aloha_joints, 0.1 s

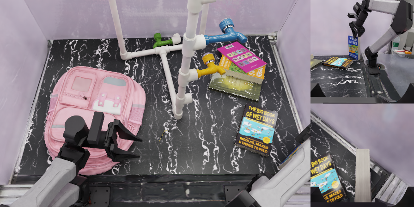R joints -53 46 59 -66 -1 -2, 107 -442 192, 39 -46 -80, -76 -64 0, 47. L joints -17 44 13 30 79 1, 119 95 172, -11 -99 -1, -99 11 2, 52. Camera -175 17 953, 51 2 -86, 0 -100 -3
[-0.301, 0.776, 0.222, 0.515, 1.382, 0.020, 0.70, -0.918, 0.801, 1.031, -1.156, -0.024, -0.039, 0.63]

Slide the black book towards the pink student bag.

[-0.301, 0.776, 0.222, 0.515, 1.382, 0.020, 0.71, -0.923, 0.796, 1.033, -1.250, -0.027, -0.041, 0.84]
